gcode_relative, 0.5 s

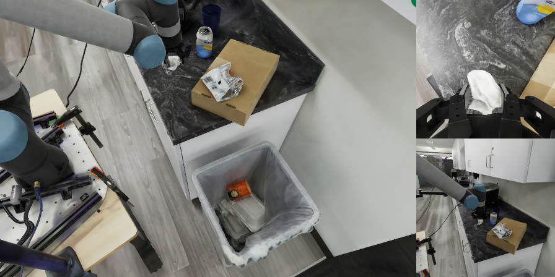R 544 71 125, 9 14 -99, 82 -57 -1, 41. Camera 207 -575 781, 31 41 -86, 80 -60 0

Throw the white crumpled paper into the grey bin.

G91 G1 X-7.0 Y-46.1 Z3.2 A0.5 B-1.0 C-5.0 S0.8
